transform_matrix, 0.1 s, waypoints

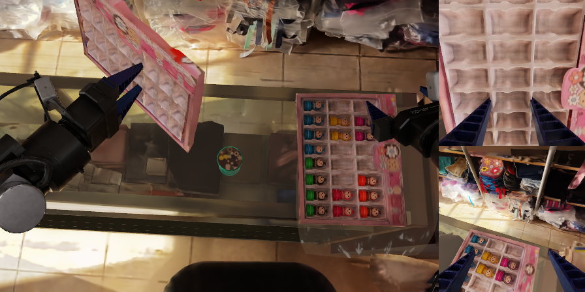R 437 -313 156, 77 24 -59, 28 -96 -3, 103. L 455 141 208, 81 -54 -23, 15 -18 97, 55. Camera 149 -5 855, 27 1 -96, 0 -100 -1
right matrix: 0.575 0.281 0.768 0.437 0.146 -0.959 0.242 -0.313 0.805 -0.026 -0.593 0.156; gripper: 0.103
left matrix: 0.565 0.154 0.811 0.455 0.823 -0.178 -0.540 0.141 0.061 0.972 -0.228 0.208; gripper: 0.055

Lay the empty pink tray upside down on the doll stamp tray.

left matrix: 0.546 0.135 0.827 0.456 0.836 -0.153 -0.527 0.135 0.056 0.979 -0.196 0.209; gripper: 0.043
